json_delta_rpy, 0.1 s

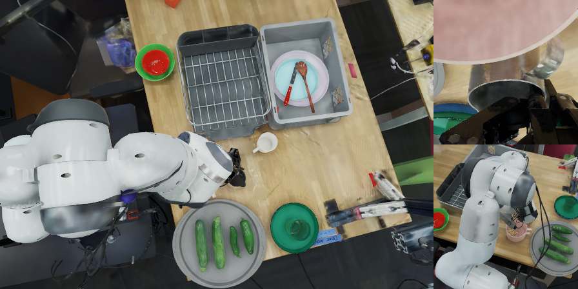R 543 -34 75, 51 -26 -82, 45 89 0, 8. Camera 442 -86 1114, 3 15 -99, 98 -18 0

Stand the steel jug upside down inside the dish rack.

{"arm": {"position": {"x": -0.2, "y": 0.1, "z": 9.2}, "grip": 0.00}}
